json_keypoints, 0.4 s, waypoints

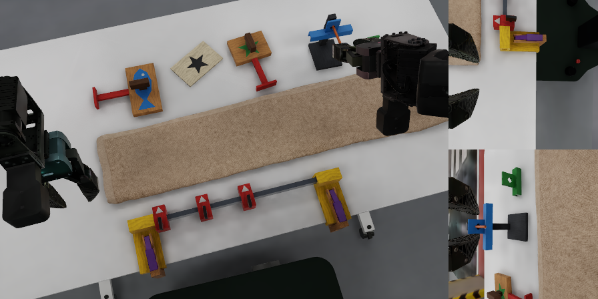R 597 -317 127, 70 -2 -71, 2 100 -1, 30. L 388 271 142, -24 0 -97, -3 100 0, 41. Camera 170 50 856, 33 -8 -94, -23 -97 0
{"right": {"points": [513.1, -314.9, 212.0, 597.0, -341.8, 126.9, 597.8, -292.3, 126.5]}, "left": {"points": [416.5, 271.7, 258.9, 387.0, 301.7, 142.5, 388.9, 240.8, 142.3]}}

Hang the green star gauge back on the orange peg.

{"right": {"points": [527.9, -353.6, 237.0, 603.6, -389.0, 144.0, 603.5, -318.7, 143.8]}, "left": {"points": [416.9, 272.5, 259.3, 387.4, 303.1, 142.8, 389.4, 241.1, 142.6]}}
